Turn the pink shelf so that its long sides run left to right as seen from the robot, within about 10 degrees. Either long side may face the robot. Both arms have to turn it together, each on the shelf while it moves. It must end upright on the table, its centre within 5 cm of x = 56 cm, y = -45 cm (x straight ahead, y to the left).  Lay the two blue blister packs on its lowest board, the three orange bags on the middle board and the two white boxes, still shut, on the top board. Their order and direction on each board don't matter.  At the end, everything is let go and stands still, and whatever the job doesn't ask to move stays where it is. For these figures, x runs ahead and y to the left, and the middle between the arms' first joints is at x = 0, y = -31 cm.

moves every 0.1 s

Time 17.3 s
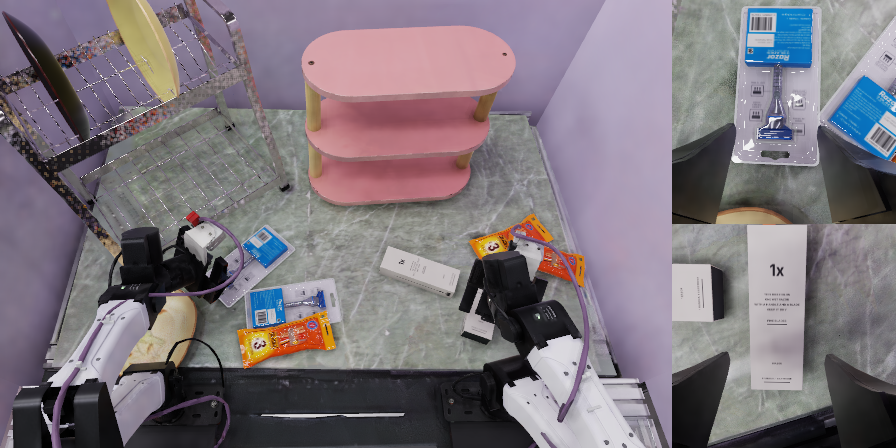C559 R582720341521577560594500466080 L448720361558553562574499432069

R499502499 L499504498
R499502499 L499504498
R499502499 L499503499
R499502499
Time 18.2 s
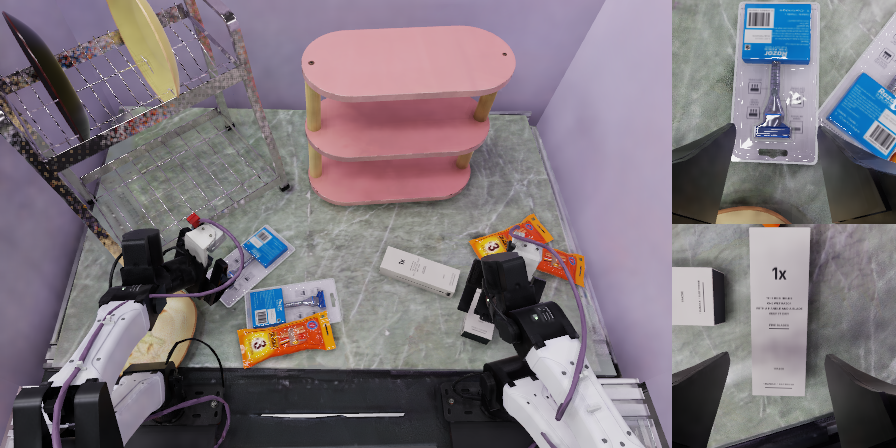C559 R581723342521577560594501466080 L448721360558553562574499432069

R499537498
R499531501
R499528501
R499527499
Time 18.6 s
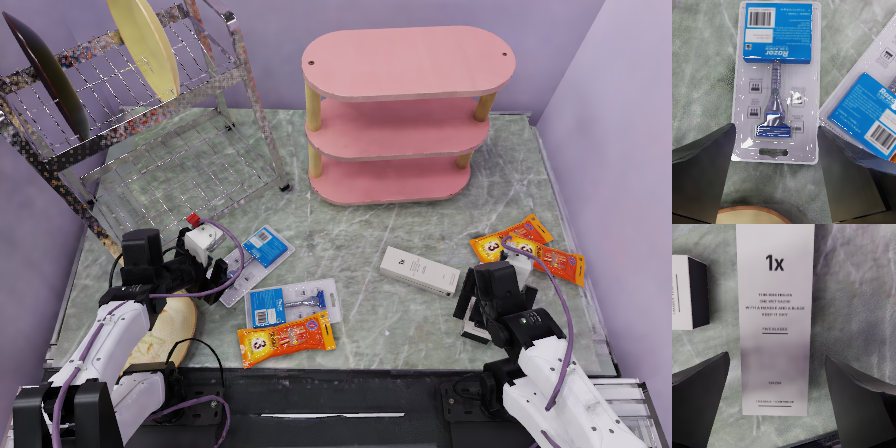C559 R581731342521578559594500466080 L447721360557554562574499433069

R499520499
R499516499
R500513498
R500512497
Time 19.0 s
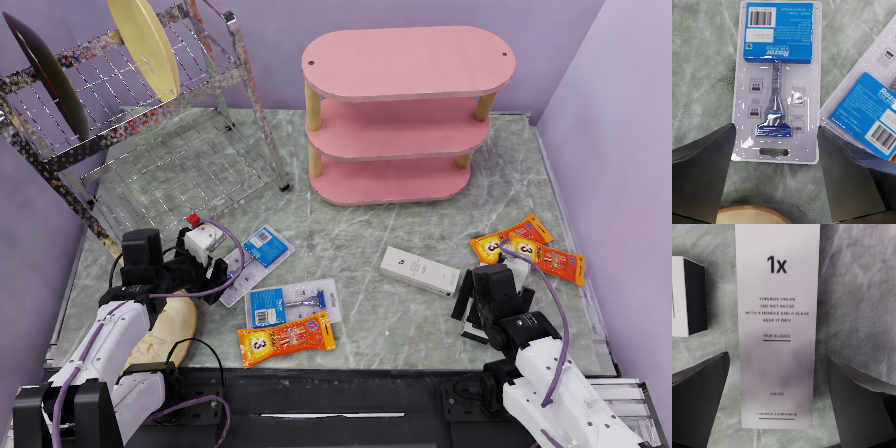C559 R581734343521577561594501466080 L447721360557554562574499433069

R500511496499500500460
R500510495498500500460
R501510494498500500460
R501510493497500500460
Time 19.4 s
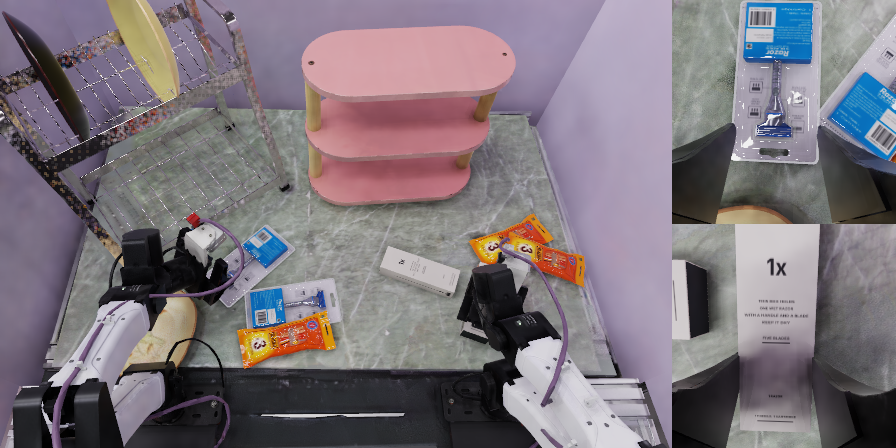C559 R581734343521576561594501466055 L447721360557554562574499433069

R500510493497500500460
R500509493497500500460
R500496493
R501483492497500500490
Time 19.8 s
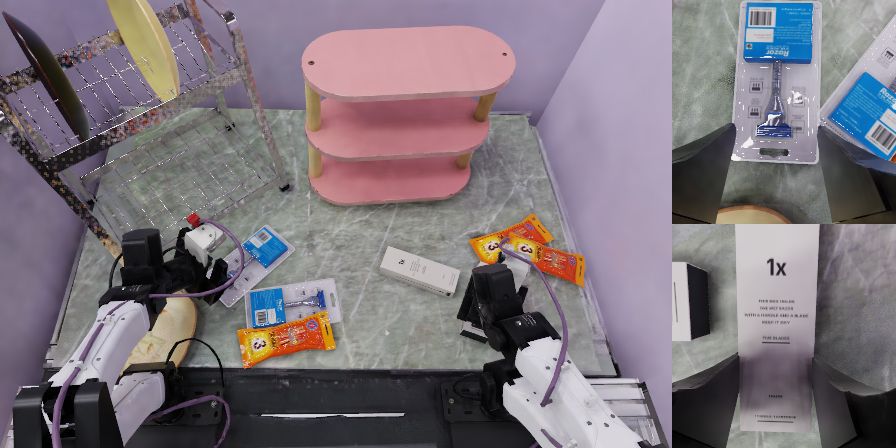C559 R581734344521576561594501466055 L447721360557554562574499433069

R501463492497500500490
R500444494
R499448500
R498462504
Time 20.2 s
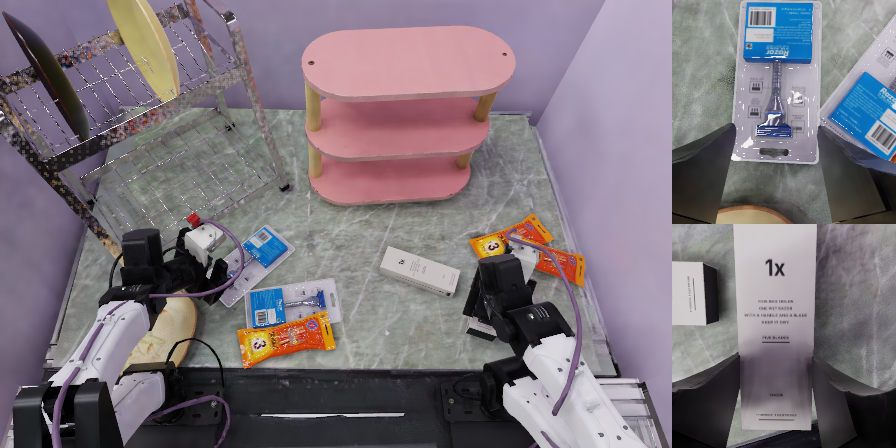C559 R581723342521577560594500466047 L447721360557554562574499433069

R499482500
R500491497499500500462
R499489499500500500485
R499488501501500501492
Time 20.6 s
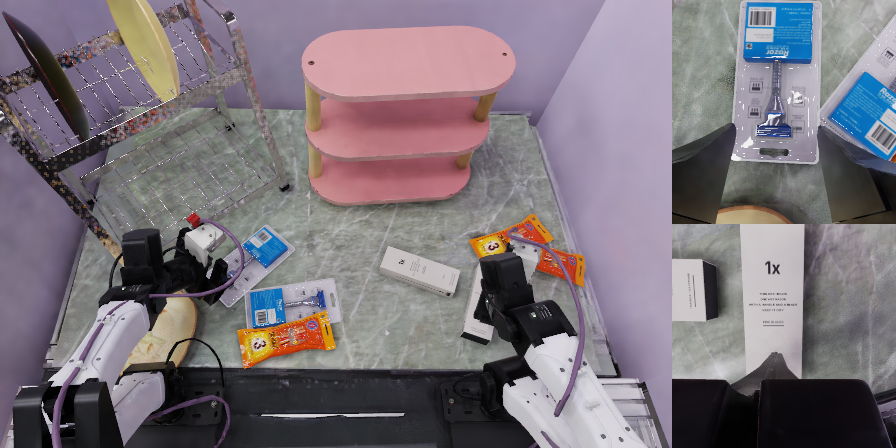C559 R582722341522578558594499466000 L447721360557554562574499433069

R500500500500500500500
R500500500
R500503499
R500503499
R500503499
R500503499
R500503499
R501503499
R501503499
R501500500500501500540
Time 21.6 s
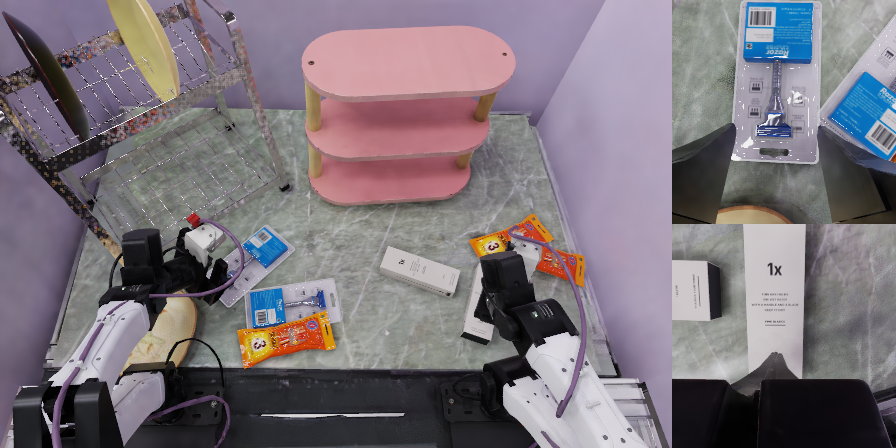C559 R581721341521578558594499466003 L447721360557554562574499433069

R500497501501501500540
R500497501501501500540
R500497501501501500540
R501497501501501500539
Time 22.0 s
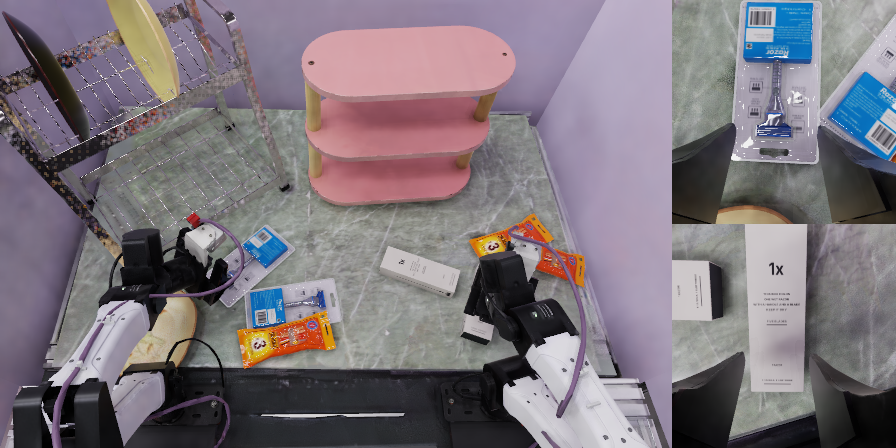C559 R581721341521578559594500466054 L447721360557554562574499433069

R502497501501501499525
R502497501
R502497501
R502497501
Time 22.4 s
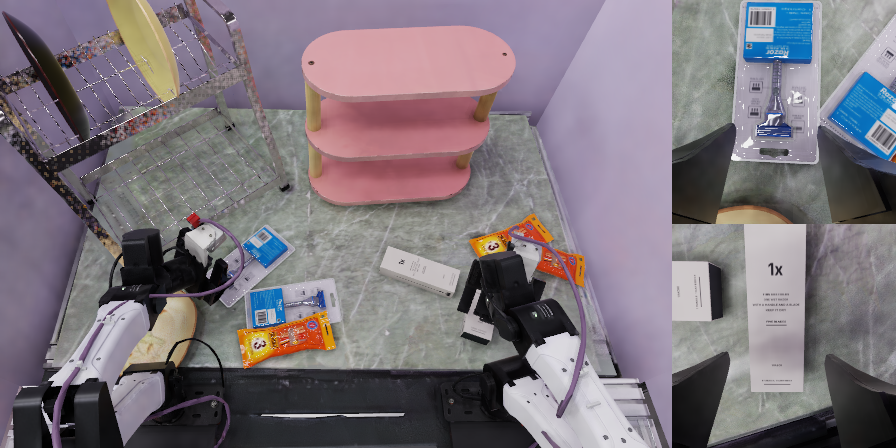C559 R581721341522578559594500466080 L447721360557554562574499433069

R501497501
R501497501
R500497501
R500497501
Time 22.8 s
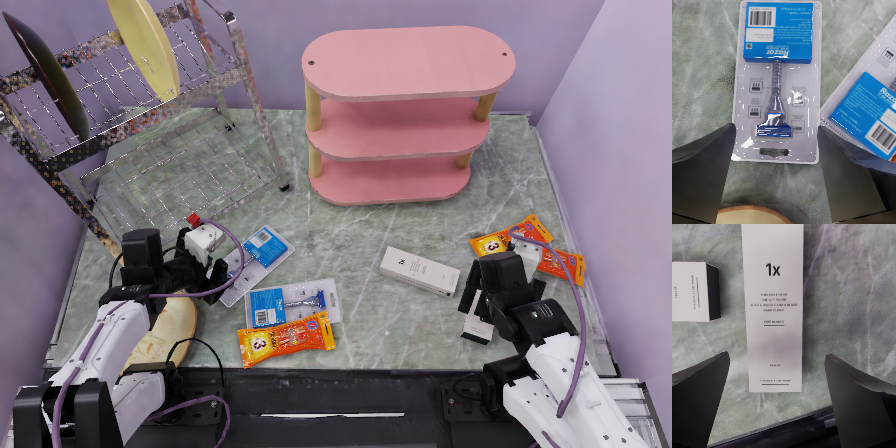C559 R582721341522578559594499465080 L447721360557554562574499433069

R500497502
R499497502
R498512501
R497528500
R498531500
